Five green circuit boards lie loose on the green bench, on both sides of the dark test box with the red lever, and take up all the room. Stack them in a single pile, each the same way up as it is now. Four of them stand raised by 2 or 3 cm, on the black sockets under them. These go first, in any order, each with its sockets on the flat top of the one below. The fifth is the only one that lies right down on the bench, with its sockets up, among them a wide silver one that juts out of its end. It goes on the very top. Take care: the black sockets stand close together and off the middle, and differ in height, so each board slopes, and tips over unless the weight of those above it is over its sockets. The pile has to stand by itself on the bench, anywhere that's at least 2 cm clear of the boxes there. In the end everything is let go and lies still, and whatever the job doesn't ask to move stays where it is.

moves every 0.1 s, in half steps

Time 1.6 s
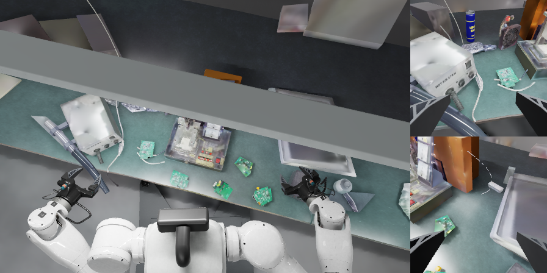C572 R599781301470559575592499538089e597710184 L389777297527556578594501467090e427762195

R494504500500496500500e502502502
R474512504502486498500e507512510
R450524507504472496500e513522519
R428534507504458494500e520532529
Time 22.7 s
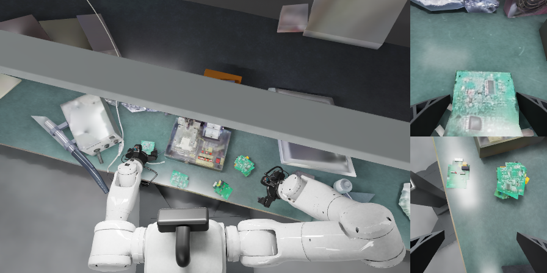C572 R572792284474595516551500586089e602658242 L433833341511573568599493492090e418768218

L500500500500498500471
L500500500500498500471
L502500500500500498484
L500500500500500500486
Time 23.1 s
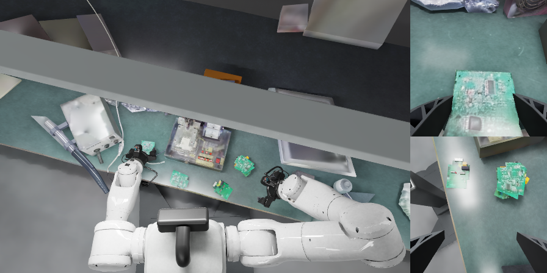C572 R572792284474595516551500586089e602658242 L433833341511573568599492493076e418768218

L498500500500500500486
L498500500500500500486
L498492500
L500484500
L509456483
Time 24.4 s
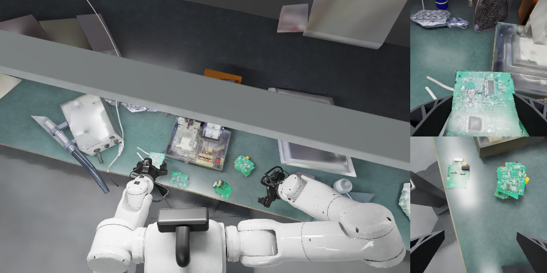C572 R572792284474595516551500586089e602658242 L453803317510573568600494493076e425762196

L587438458
L590436466
L592434472e519516519
L559460486e496512522
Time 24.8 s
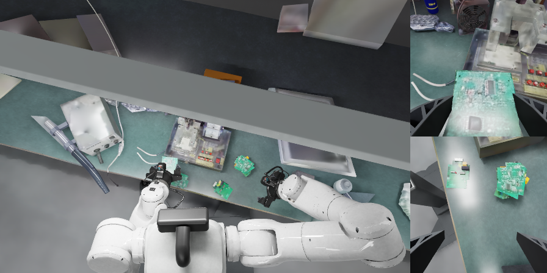C572 R572792284474595516551500586089e602658242 L468793310509574567600493495076e433763195

L524482498
hold
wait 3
L510496503502504500490e495504508
L535490512506516498490e472508524
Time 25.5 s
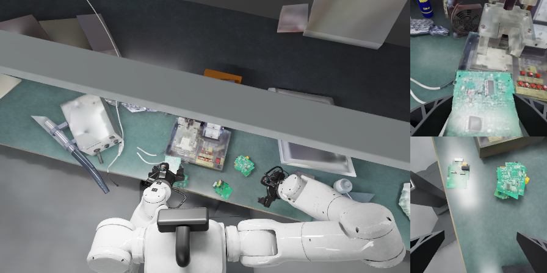C572 R572792284474595516551500586089e602658242 L473790310513572568599492490076e429764198

L563482518512530493490e441510548
L579480515516540495490e413506570
L580488504514546497490e396496587
L570502493512550501490e386480598
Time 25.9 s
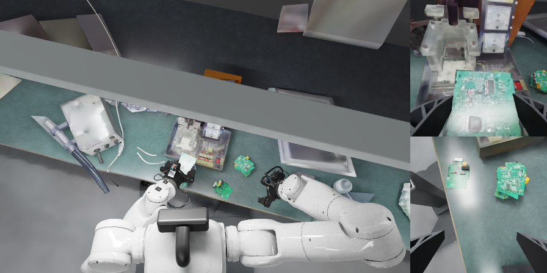C572 R572792284474595516551500586089e602658242 L490787311537565567591488460076e413763211

L543516489509548507490e387460600
L513530485503542510490e394444593
L485534491501532512490e407434579
L466536494497522514490e424434561
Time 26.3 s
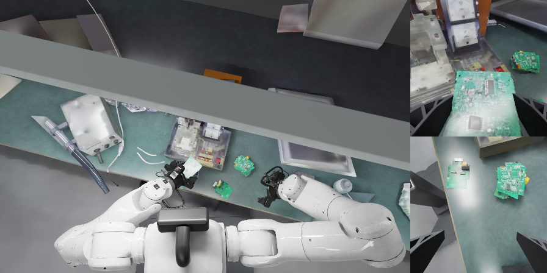C572 R572792284474595516551500586089e602658242 L493793307551566555577493437076e393753228

L462528499497514512490e445442544
L470516504499508508490e468462524
L486506503e487484509
L496500502
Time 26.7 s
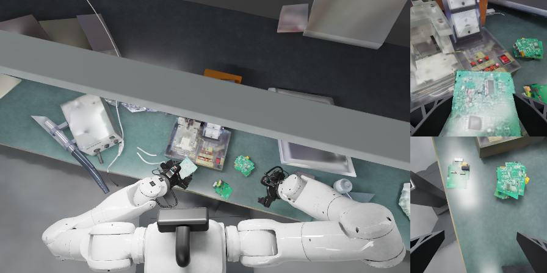C572 R572792284474595516551500586089e602658242 L488796307550570551574496433076e387746233

hold
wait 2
L508504503500500498490e504506504
L531514510495498492490e517520517
L565524518491500485490e537538538
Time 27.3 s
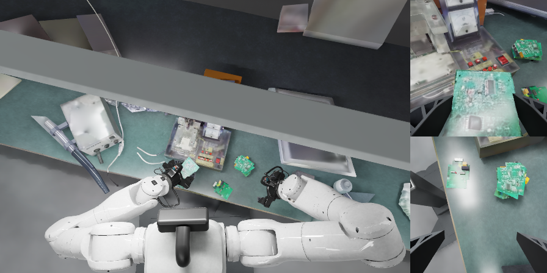C572 R572792284474595516551500586089e602658242 L492798308553569550574491434076e390749236

L600528523491502481490e554550558
L632530523489506479490e572552581
L660528519489512479490e589546604
L674524516493518484490e603530621
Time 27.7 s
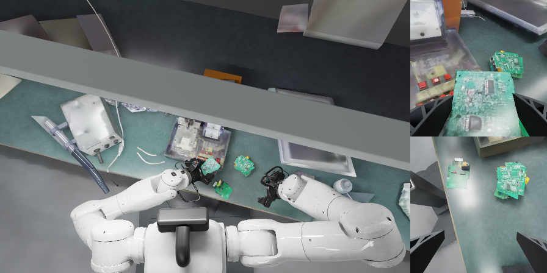C572 R572792284474595516551500586089e602658242 L520806311565565540568474432076e405758253

L677522508500522494490e615508632
L665518507506526502490e621484634
L643518512513526509490e621462624
L614518526519522515490e616446608
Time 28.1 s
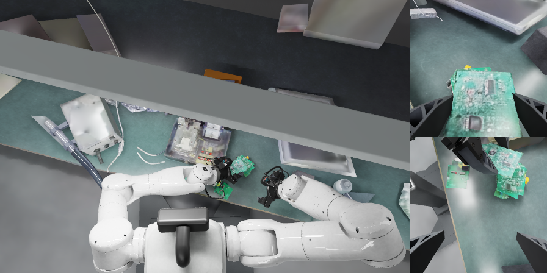C572 R572792284474595516551500586089e602658242 L550812312569566531557478421076e427755277

L589514536523520518490e606436589
L561510544525516518490e591436568
L541502543523510514490e567448545
L522498531515506509490e542466525
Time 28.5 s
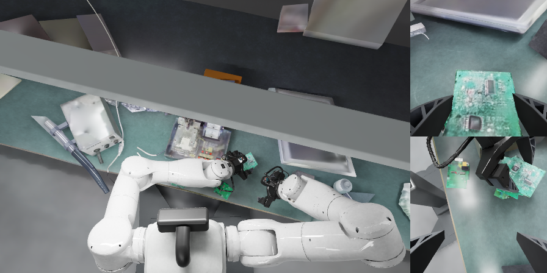C572 R572792284474595516551500586089e602658242 L561815320564569535551496414076e443744290

L513496513506502504490e517486511
L504498502
L504498498
L502500496
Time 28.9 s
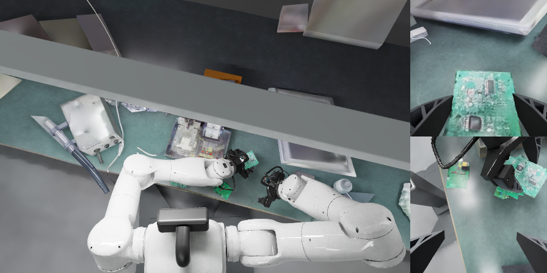C572 R572792284474595516551500586089e602658242 L562814321563569536550498414076e445743291

L502500498
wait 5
L502502500
L504506500
L504508500
L504508500
L504506500
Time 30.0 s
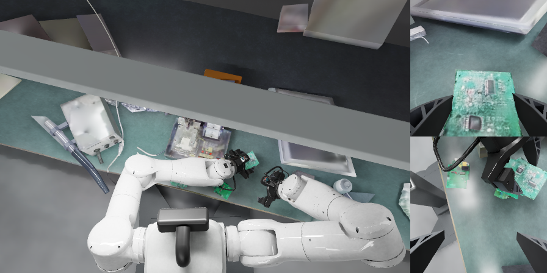C572 R572792284474595516551500586089e602658242 L563816321563569536550498414076e446743291

L504506500
L504506500
L504508500
L504508500
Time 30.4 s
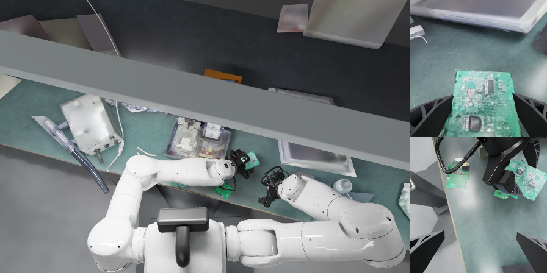C572 R572792284474595516551500586089e602658242 L564817321563569536550498414076e447743290

L502508498
L502508498
L502506500
L502506500
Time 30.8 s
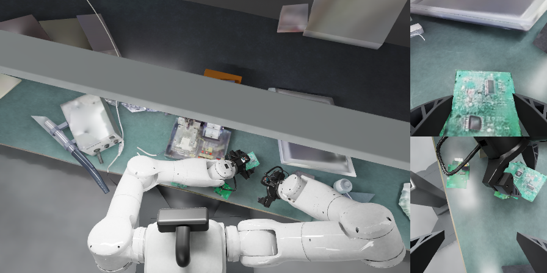C572 R572792284474595516551500586089e602658242 L564818321563569536550498414076e448744290

L500506500
L500506500
L500506500
L500504500
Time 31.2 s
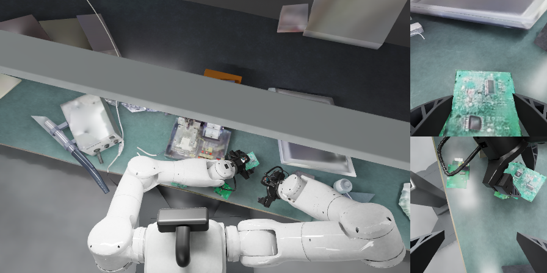C572 R572792284474595516551500586089e602658242 L564819321563569536550498414076e448744290

L500504498
L502504500
L502504500
L500500500
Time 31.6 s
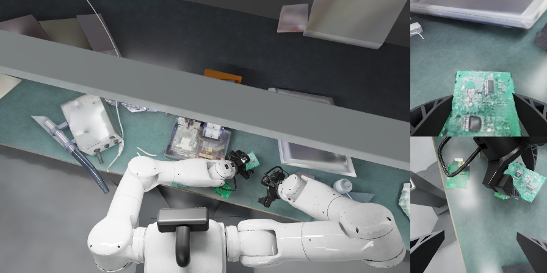C572 R572792284474595516551500586089e602658242 L564819321563569536550498414076e448744289

hold
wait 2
L500500500500500500514
L500500500500500500514
L500500500500500500510
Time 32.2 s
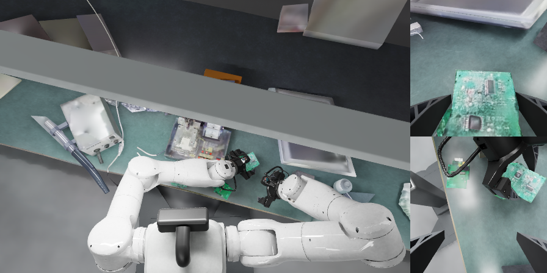C572 R572792284474595516551500586089e602658242 L564819321563569536550498414088e448744289

hold
hold
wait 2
L498492500
L494486498
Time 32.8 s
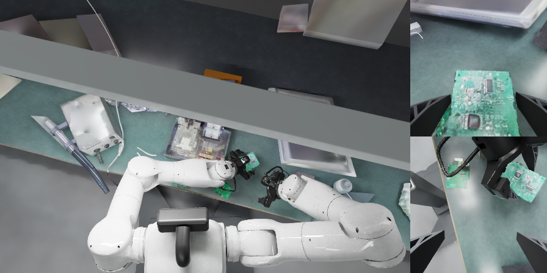C572 R572792284474595516551500586089e602658242 L564819320563569535550498413089e447744290

L482468495500504502500
L470454494500510506500
L458452499501518508500
L452456501499524512500
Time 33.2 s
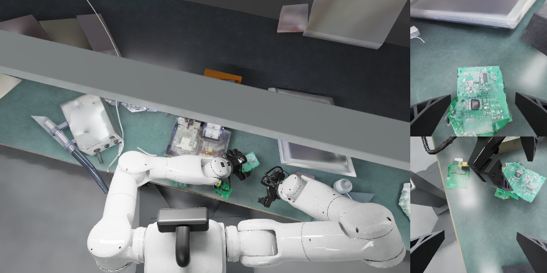C572 R572792284474595516551500586089e602658242 L557811317563573527541499409089e440738294

L446460506501526514500
L450458503501526512500
L468476506501514508500
L489488511
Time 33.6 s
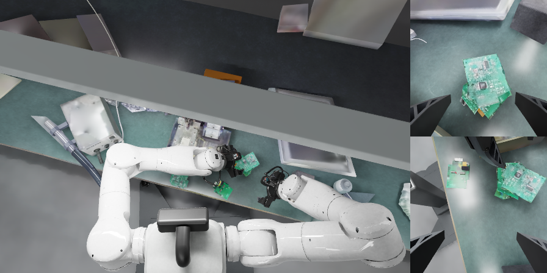C572 R572792284474595516551500586089e602658242 L549806317561577519528501404089e434729298

hold
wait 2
L490500497502504500500e492498499
L463504489502512502500e468496496
L428510477501520508500e437490490
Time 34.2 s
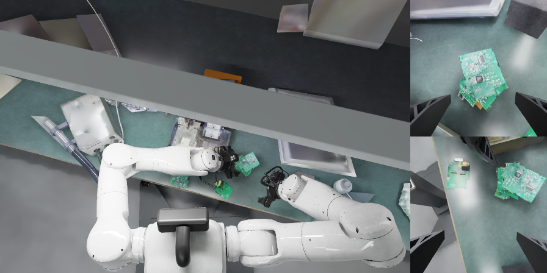C572 R572792284474595516551500586089e602658242 L547806315562577516523502403089e431728297

L393514465501526512500e415484482
L370514451501530514500e398478473
L356514444499530516500e393474461
L358508442497526518500e399474455
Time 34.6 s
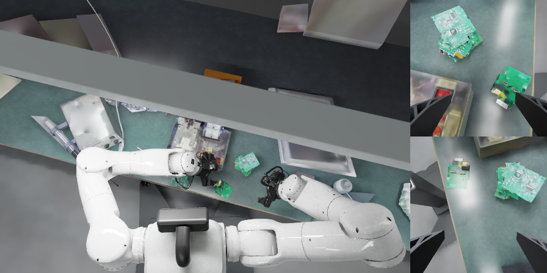C572 R572792284474595516551500586089e602658242 L522809304556583502500503400089e412725292

L370504445497522518500e413474454
L401498453497516512500e433478458
L438498472499508508500e460486473
L475498492e483494489
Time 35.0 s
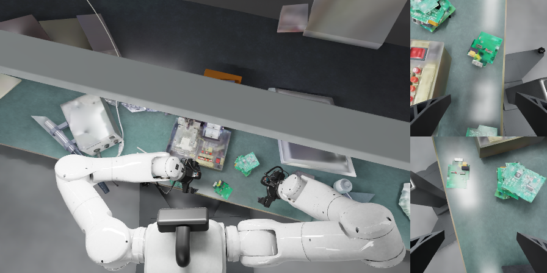C572 R572792284474595516551500586089e602658242 L501809294547588494487500401089e398721284

L496498500
hold
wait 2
L490510507500502500500e498498500
L463534517500512504500e496492500
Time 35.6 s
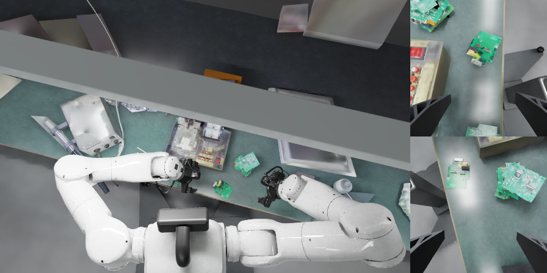C572 R572792284474595516551500586089e602658242 L499811295546588493484500401089e397720284

L422562527501522510500e494484500
L390574532499526516500e492480499
L378568526497526520500e492482499
L407544518499518516500e494486498
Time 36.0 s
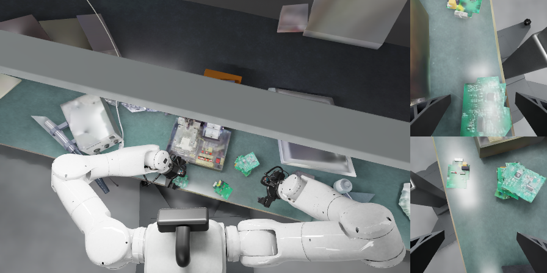C572 R572792284474595516551500586089e602658242 L479824299535592484465497406089e396717284

L457518509501506508500e498494500
L490504503
hold
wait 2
L500508498
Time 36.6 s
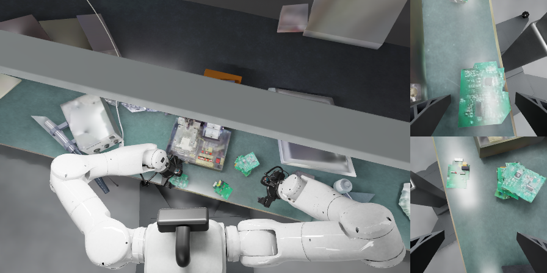C572 R572792284474595516551500586089e602658242 L475825300532593484464496407089e396716284

L502512496
L506514494
L506514494500498500500
L504514496
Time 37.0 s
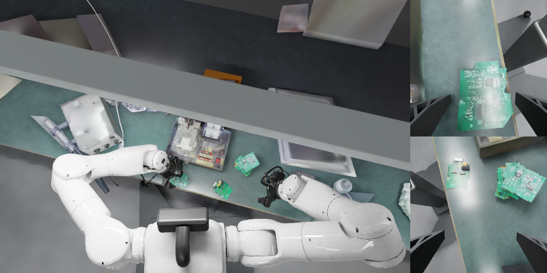C572 R572792284474595516551500586089e602658242 L476827300533593484465497406089e397717284

L504514494
L504512496
L504510494
L504510496
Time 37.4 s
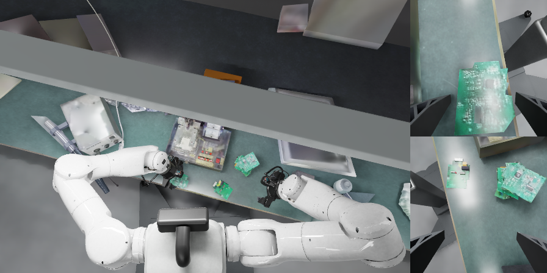C572 R572792284474595516551500586089e602658242 L476829299532593484465497406089e397719284

L504510496
L502510496
L502510496
L504508498
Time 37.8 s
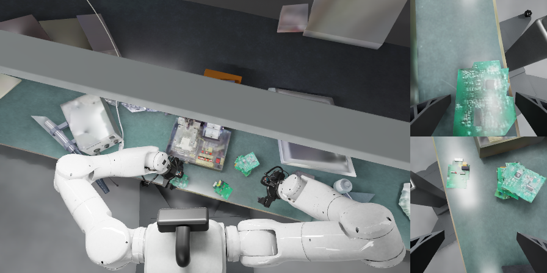C572 R572792284474595516551500586089e602658242 L476831299532593484465496406089e398720284

L504508498
L504510496
L504510496
L504510496
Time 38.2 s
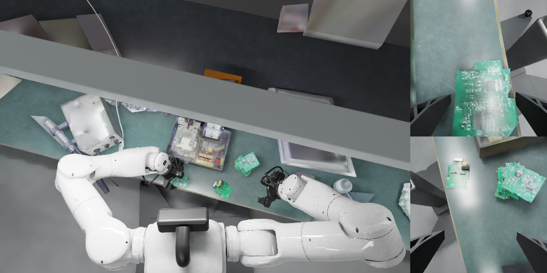C572 R572792284474595516551500586089e602658242 L477832299532593484465496406089e398720285

L504510496
L502508496
L502506496
L502504498
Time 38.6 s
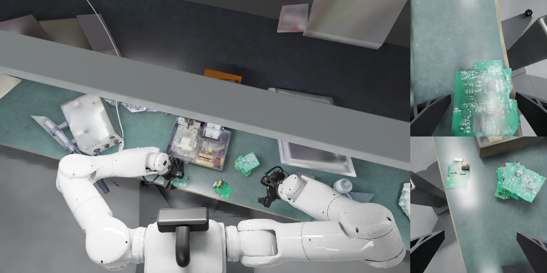C572 R572792284474595516551500586089e602658242 L477833299532593484465496406089e399721285

L502502498
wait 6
L500500500500500500467
L500500500500500500467
L500500500500500500481
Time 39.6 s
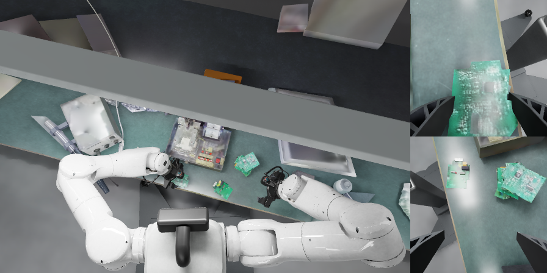C572 R572792284474595516551500586089e602658242 L477833299533593484465496406072e399721285

L500500500500500500485
L500500500500500500485
L500500500500500500485
L500492500
L500484500
L514460497500496500490
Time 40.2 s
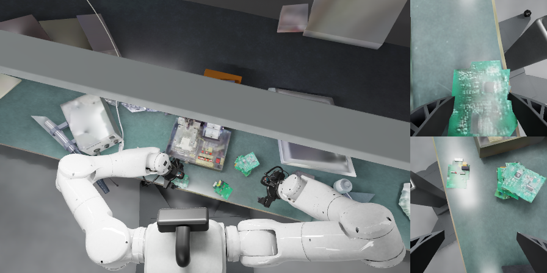C572 R572792284474595516551500586089e602658242 L477832298532593484465496407072e399721285

L526440498500494498490
L556432498500492496490
L570438499502486496490
L584438496502486494490
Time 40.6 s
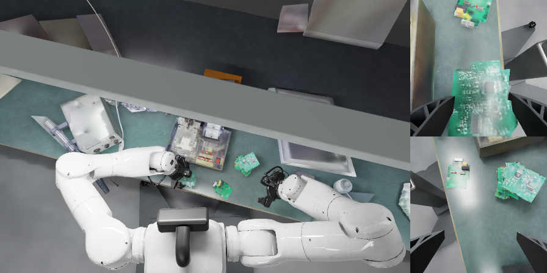C572 R572792284474595516551500586089e602658242 L488819298535593487474497404072e400718286

L582440494500486496490
L584442500500488496490
L584442502500488494490
L583442508500488496490
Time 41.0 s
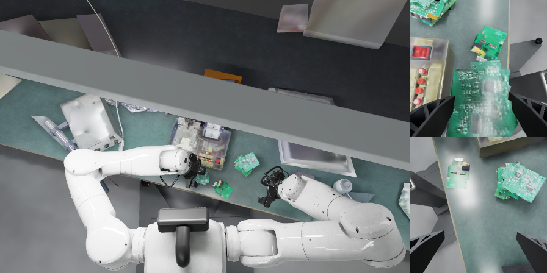C572 R572792284474595516551500586089e602658242 L504808299537592491485497401072e406721290

L583442510500488496490
L551464507502492496490e529492520
L518488499e511486509
L498498502
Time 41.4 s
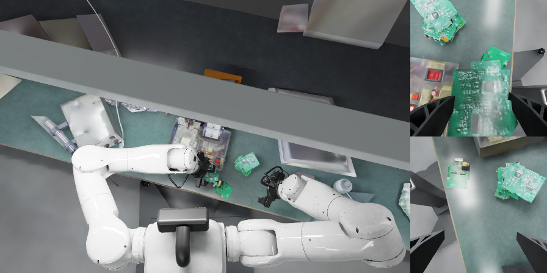C572 R572792284474595516551500586089e602658242 L513802300540592493489497401072e411721293

L500496502
L500496502
L500496502
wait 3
L506500502e506498504
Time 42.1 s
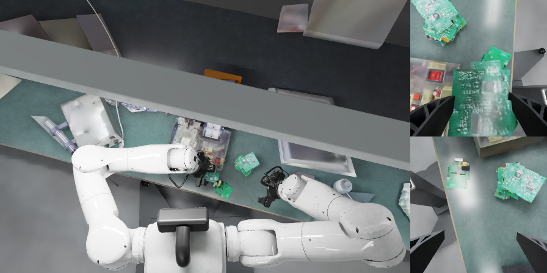C572 R572792284474595516551500586089e602658242 L513802300539592494489498401072e412721293

L527506508498496498490e523500510
L552516521496488496490e545504519
L574522529496484494490e566506526
L589524534496480494490e582506526
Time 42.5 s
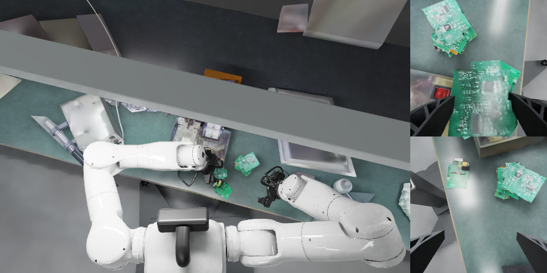C572 R572792284474595516551500586089e602658242 L525805305543590495499494400072e421721297

L597524537496476496490e594506524
L599524541498474498490e602504519
L597522539500474500490e601502513
L587518534502474502490e595500506
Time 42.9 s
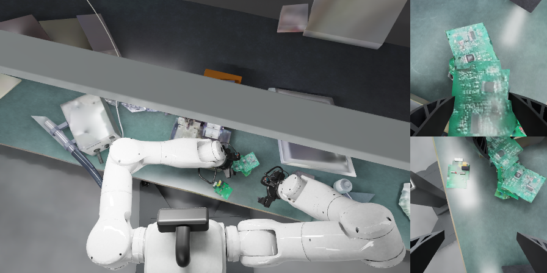C572 R572792284474595516551500586089e602658242 L544809313545589502520493402072e440722300

L572512529504476502490e580500501
L554508520502482500490e562498498
L531506512502490500490e538498497
L511504507e516500499
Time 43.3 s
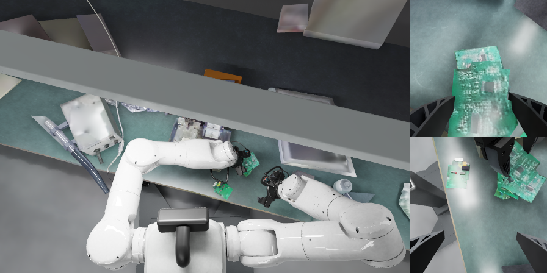C572 R572792284474595516551500586089e602658242 L553811317544589508530494405072e451722300

L502502504
hold
hold
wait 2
L502504500
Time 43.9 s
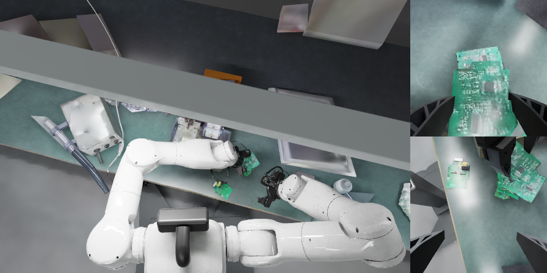C572 R572792284474595516551500586089e602658242 L553811317544589509531494405072e452722300

L502506500
L502508500
L502510500
L504510500e514492501
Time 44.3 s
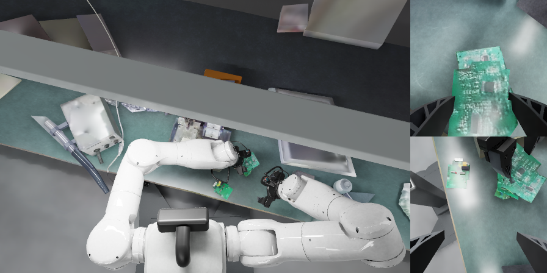C572 R572792284474595516551500586089e602658242 L554812317544589509531494405072e453722300

L504510498e514492501
L500506502
L500506502
L500508502
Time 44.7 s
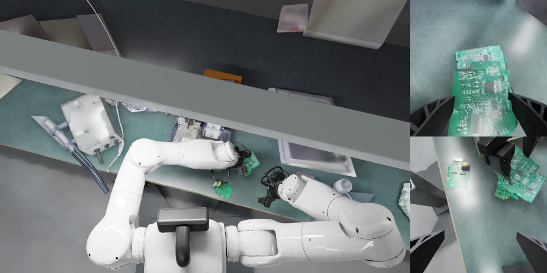C572 R572792284474595516551500586089e602658242 L554814318544589509531495405072e454721300

L500508500
L500508498
L500506498
L500506498
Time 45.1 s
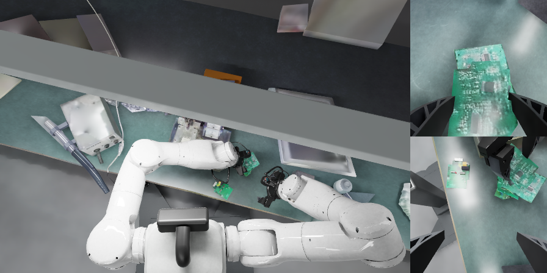C572 R572792284474595516551500586089e602658242 L554815318544589509531495405072e454722300

L500506498
L500506498
L502504498
L502504498
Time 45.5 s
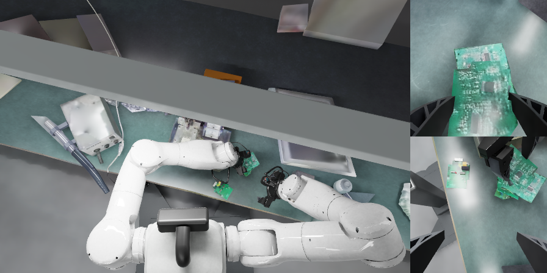C572 R572792284474595516551500586089e602658242 L554815318544589509531495405072e455722300

L500504498
L500506498
L500506498
L500506498
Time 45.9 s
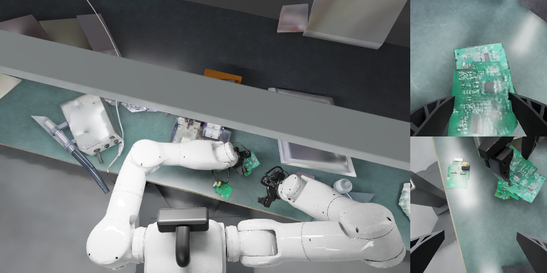C572 R572792284474595516551500586089e602658242 L555816318544589509531495405072e455722300

L500500500
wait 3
R500500500500500500460 L500500500500500500519
R500500500500500500460 L500500500500500500519
R500500500500500500471 L500500500500500500513
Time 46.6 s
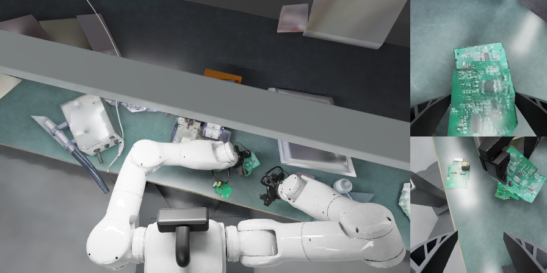C572 R572792284474595516551500586053e602658242 L555816318544589509531495405088e455722300

R500500500500500500489
hold
hold
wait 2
L498492500
